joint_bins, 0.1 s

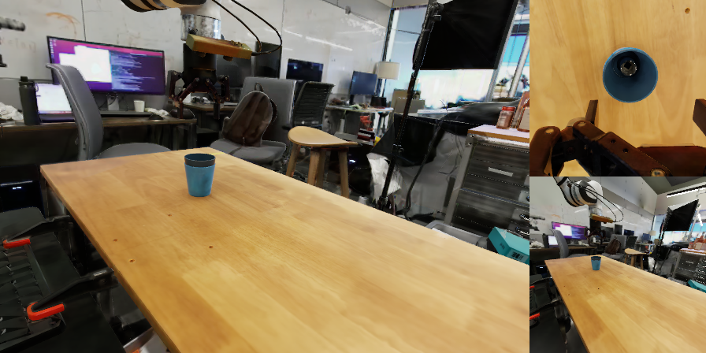R joints 1 3 13 -129 0 132 -68, 510 125 194, -1 0 -100, -99 13 1, 87. Camera 128 -515 298, 66 68 -31, 73 -67 8

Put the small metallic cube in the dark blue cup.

done
